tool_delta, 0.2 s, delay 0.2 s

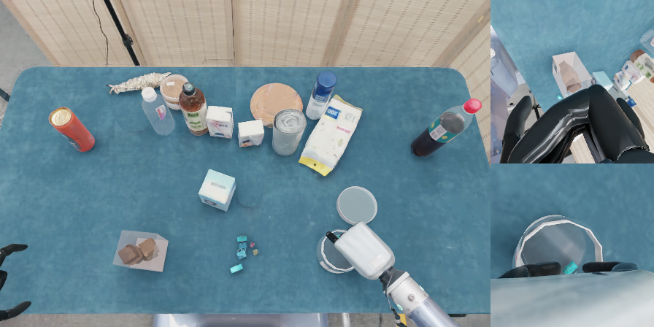R 222 784 101, -24 96 12, -69 -25 68, 24, tips -10 98 110, -24 121 137, -27 79 86, -39 82 70, -56 79 65. L -416 640 24, 55 76 35, -1 -41 91, 96, tips 14 75 133, 26 159 137, 30 80 88, 41 83 68, 58 79 64. Camera 846, 0 93 36, 100 0 0

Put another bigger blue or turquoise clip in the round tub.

R539542489508504472514t500499501i500503501r500500500l500500500 L500500500500500500505t500500500i500500500m500500500
